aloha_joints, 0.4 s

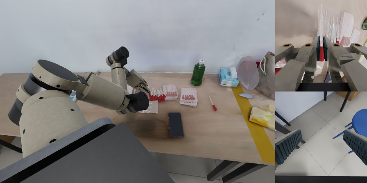R joints 118 -89 68 83 -10 -59 -153, 553 -425 -36, 67 -1 -74, -2 -100 -1, 76. L joints -135 -98 44 -104 -4 116 -21, 496 528 55, 44 -32 -84, 73 -41 54, 6. Base. Head 52 52. Camera 148 45 684, 34 60 -72, 77 -61 -15
[-2.364, -1.708, 0.772, -1.812, -0.061, 2.017, -0.370, 0.08, 2.054, -1.551, 1.189, 1.450, -0.179, -1.025, -2.672, 1.00, 0.000, 0.000, 0.000, 0.904, 0.906]

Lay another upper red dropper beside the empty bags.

[-2.352, -1.674, 1.020, -1.783, 0.141, 2.074, -0.348, 0.05, 2.054, -1.551, 1.189, 1.449, -0.179, -1.025, -2.672, 1.00, 0.000, 0.000, 0.000, 0.902, 0.906]
